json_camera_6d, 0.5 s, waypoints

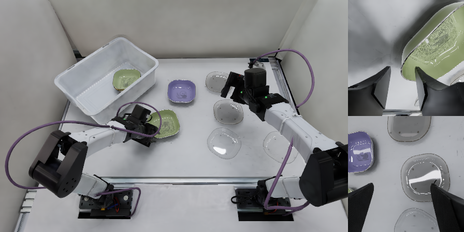R 246 -95 835, -5 -39 92, 95 25 16, 83. L -87 92 899, 18 16 97, 40 -91 7, 39. Camera 856, -2 -51 -86
{"right": {"position": [0.246, -0.095, 0.835], "rotation": [0.296, -0.886, -0.356, 0.954, 0.253, 0.163], "gripper": 0.083}, "left": {"position": [-0.087, 0.092, 0.899], "rotation": [-0.898, -0.377, 0.228, 0.402, -0.913, 0.071], "gripper": 0.039}}

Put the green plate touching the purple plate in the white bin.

{"right": {"position": [0.246, -0.095, 0.835], "rotation": [0.296, -0.886, -0.357, 0.954, 0.253, 0.163], "gripper": 0.083}, "left": {"position": [-0.086, 0.092, 0.905], "rotation": [-0.901, -0.366, 0.232, 0.393, -0.916, 0.080], "gripper": 0.039}}
